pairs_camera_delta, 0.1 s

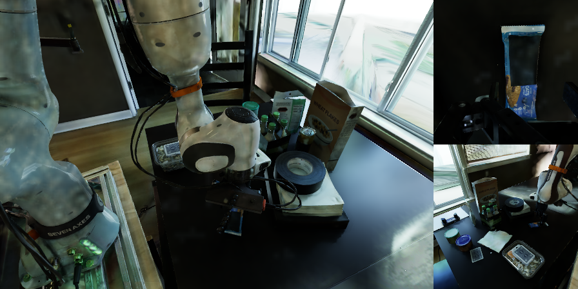R 56 197 660, 2 76 65, -97 -15 19, 75. Camera 626, -1 -76 -65

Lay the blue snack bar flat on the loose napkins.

position x=+8 y=+4 z=+5 rotation rx=+0.0 ry=-0.2 rz=-0.4 grip=-1
